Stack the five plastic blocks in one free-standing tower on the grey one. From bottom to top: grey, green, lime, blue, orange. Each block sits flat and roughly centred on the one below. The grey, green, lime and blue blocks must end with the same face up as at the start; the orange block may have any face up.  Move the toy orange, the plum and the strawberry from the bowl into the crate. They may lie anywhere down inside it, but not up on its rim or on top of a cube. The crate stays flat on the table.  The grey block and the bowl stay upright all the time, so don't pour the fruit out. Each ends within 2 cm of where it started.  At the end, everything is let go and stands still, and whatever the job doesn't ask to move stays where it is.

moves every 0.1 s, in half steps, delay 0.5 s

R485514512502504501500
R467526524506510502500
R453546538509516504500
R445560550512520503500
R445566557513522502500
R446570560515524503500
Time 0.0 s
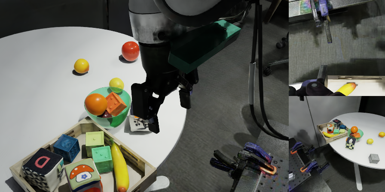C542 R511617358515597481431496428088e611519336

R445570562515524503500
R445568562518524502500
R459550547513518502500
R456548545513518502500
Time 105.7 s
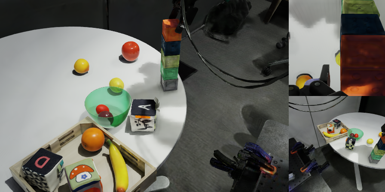C542 R522645495462592494517500401084e585536396

R431504492498460503483
R427520494497464501494
R428532493498468499500
R421536488498466499500
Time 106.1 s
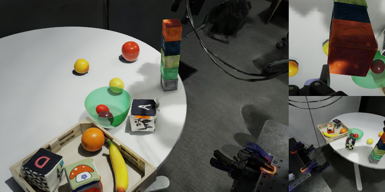C542 R522635491461591486536501407081e586534394

R442530497499474497500
R441532494499474497500
R438534492499472497500
R428538486498468499500
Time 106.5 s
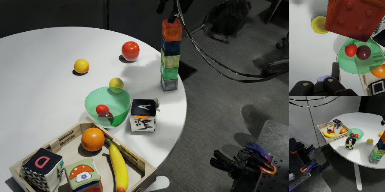C542 R510634486461589478552502415064e583537396

R444536494499474497500
R443542491499472497500
R443548488498468499500
R441552484500466500500
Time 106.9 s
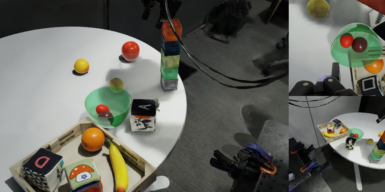C542 R500637481462588473563503422064e580540399

R436562481500462500500
R438570478500458500500
R448566484500462500500
R455574484500462500500
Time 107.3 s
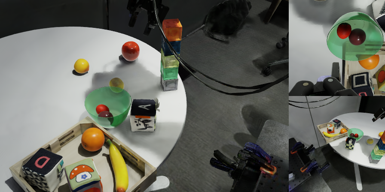C542 R490640476465588467573503431064e576545402

R462582482499458502500
R472572488500464500500
R477580487501474498500
R481588485501484496500
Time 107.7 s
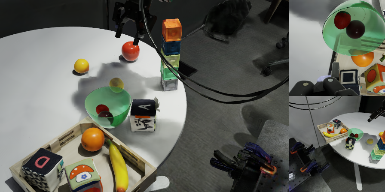C542 R481647469469587460584505446064e571551406

R483594479501488496500
R481600475502492497500
R482604473505496496500
R484600473505498496500
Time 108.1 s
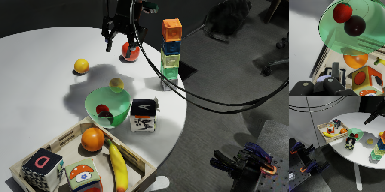C542 R475656464474585455592507461064e567558409

R490584479505498496500
R494570484505498496500
R498560489505498496500
R499552490505498496500
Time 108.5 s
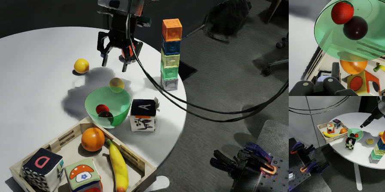C542 R472667458476585452593507465064e564562410

R500548493505498496500
R499544494503498495500
R499542497503498495500
R499542497505498496500
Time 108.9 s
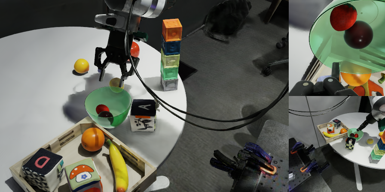C542 R470676454476585453593507465064e562564410

R498542499505498496500
R499542497505498496500
R500536500505498496500
R501532503
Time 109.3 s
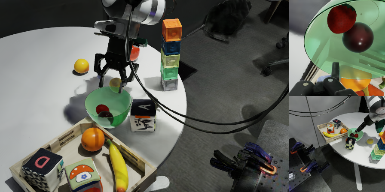C542 R470679451476585453593507465064e562565410

R501526506
R502524508
R502524508
R502524508
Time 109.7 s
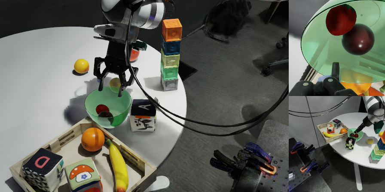C542 R470682450476585453593507465064e561565410

R500522507
R498516506
R498508506
R497502508
R497498508
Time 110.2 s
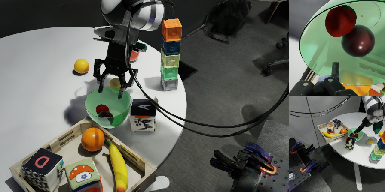C542 R470683450476585454594507465064e561566410

R499498504
hold
hold
hold
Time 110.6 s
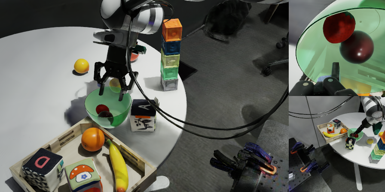C542 R470685450478586454594507467064e561567411

hold
hold
hold
hold
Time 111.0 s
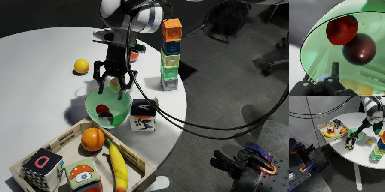C542 R469685451477586455594507466064e560567411

hold
hold
hold
hold
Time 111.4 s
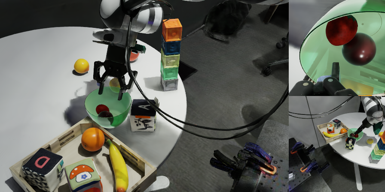C542 R470685451478586455594506466064e560568411

R493514496498498499500
R485530490497496498500
R479552481495494497500
R475566476495494497500
R481556482
R483548486
R488538489
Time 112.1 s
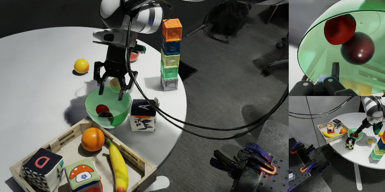C542 R470686450479586454594505467064e559569411

R489532491
R489532491
R489526495
R489526495
